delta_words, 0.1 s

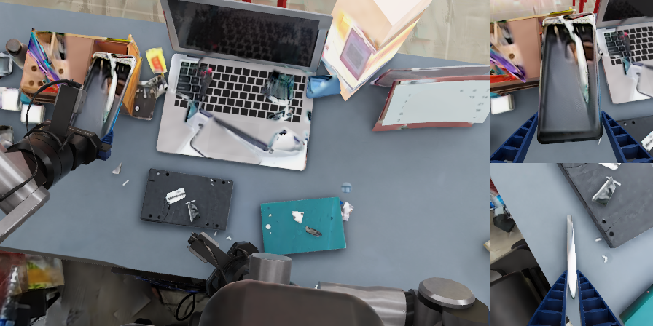R -44 1140 47, -30 93 22, 59 0 80, 12. L -300 1026 296, 16 81 56, 96 -1 -27, 81. Camera 1163, 0 98 22, 100 0 0

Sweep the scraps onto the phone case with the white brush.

R right 1 up 18 away 16 ccw 2 close 2 L left 12 down 4 near 65 cw 16 close 41
